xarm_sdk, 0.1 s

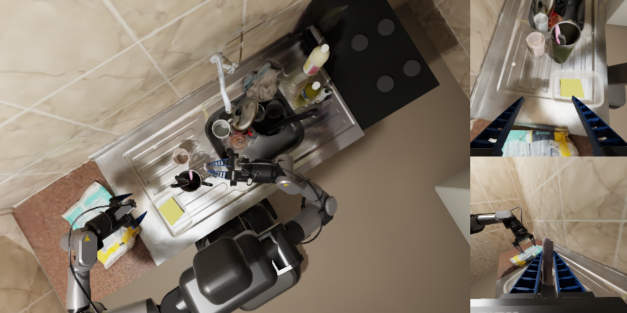R 358 -137 373, 55 83 -4, 82 -55 -17, 21. L 390 221 223, 10 -56 -82, -98 -18 0, 95. Camera 312 -216 1423, 3 -2 -100, -51 -86 0
right.set_servo_cartesian([358.1, -136.8, 373.1, -102.2, -79.9, -21.7])
right.set_gripper_position(173)
left.set_servo_cartesian([389.6, 220.8, 222.6, 179.9, -34.8, -79.8])
left.set_gripper_position(796)

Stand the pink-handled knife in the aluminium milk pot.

right.set_servo_cartesian([368.7, -75.6, 358.7, -40.7, -82.3, -75.2])
right.set_gripper_position(0)
left.set_gripper_position(804)
